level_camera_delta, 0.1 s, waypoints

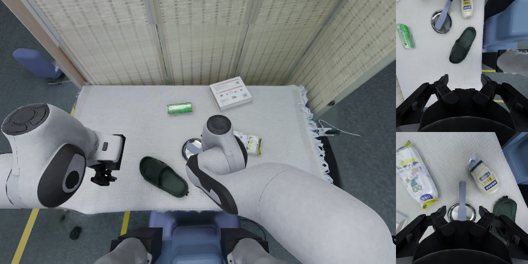R 62 763 206, 0 100 0, -57 0 -82, 85. L -269 582 122, 3 100 -3, -1 -3 -100, 85. Camera 887, 1 92 39, 100 -1 0

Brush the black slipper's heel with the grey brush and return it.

R499503501500500500500
